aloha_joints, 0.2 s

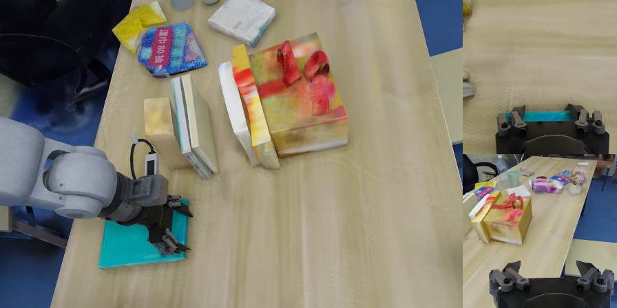R joints -131 50 110 122 52 -36 -55, 298 -451 260, 75 30 -58, 37 -93 -1, 90. L joints 124 71 -56 -117 -88 21 1, 331 78 13, 2 -18 -98, -100 -6 -1, 70. Camera 133 -212 710, 46 26 -85, 6 -96 -26
[2.161, 1.239, -0.969, -2.048, -1.537, 0.370, 0.016, 0.78, -2.295, 0.867, 1.917, 2.121, 0.904, -0.627, -0.952, 1.00]

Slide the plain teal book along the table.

[2.147, 1.222, -0.936, -2.057, -1.494, 0.356, 0.043, 0.78, -2.295, 0.867, 1.917, 2.121, 0.904, -0.627, -0.952, 1.00]
